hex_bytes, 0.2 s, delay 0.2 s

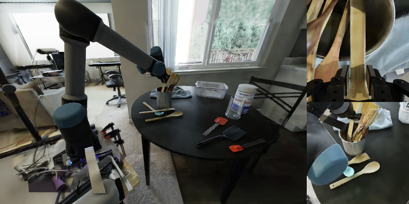R 84 277 919, 24 84 48, -84 -7 54, 21. Camera 496, -1 46 89, 100 3 0

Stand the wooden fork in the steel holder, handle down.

800800800800800800FFB
